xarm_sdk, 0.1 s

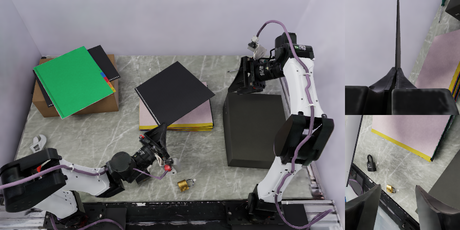R 364 -240 246, 29 68 -67, 29 -73 -62, 51. L 231 5 218, 68 -72 15, -22 -40 -89, 2. Camera -186 5 971, 52 -3 -85, -2 -100 2
right.set_servo_cartesian([364.0, -240.0, 245.8, -137.3, -23.9, 0.9])
right.set_gripper_position(499)
left.set_servo_cartesian([230.6, 4.7, 218.4, -80.3, -25.5, -140.8])
left.set_gripper_position(23)

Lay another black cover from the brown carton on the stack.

right.set_servo_cartesian([362.9, -211.4, 254.6, -126.1, -9.3, -4.5])
right.set_gripper_position(511)
left.set_servo_cartesian([223.1, 3.1, 213.7, -80.3, -25.4, -142.8])
left.set_gripper_position(0)
